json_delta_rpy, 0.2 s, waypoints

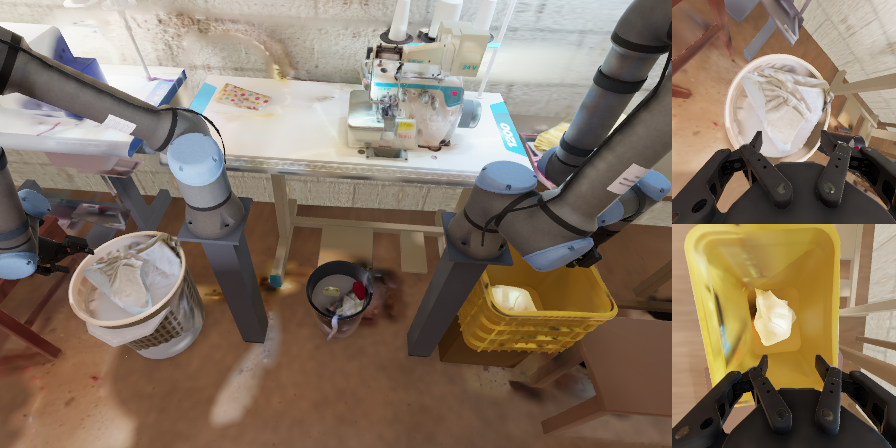R 39 -649 674, 7 9 -99, 100 0 7, 74. L -54 799 577, 37 -22 -91, 53 -75 39, 87. Camera -619 -2 1512, 65 3 -76, 7 -100 3

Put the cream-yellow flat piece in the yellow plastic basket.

{"right": {"position": {"x": 4.6, "y": 6.5, "z": 37.8}, "rotation": {"roll": 0.9, "pitch": -3.5, "yaw": -0.1}, "grip": 1.00}, "left": {"position": {"x": 0.0, "y": 0.1, "z": 0.0}, "grip": 1.00}}
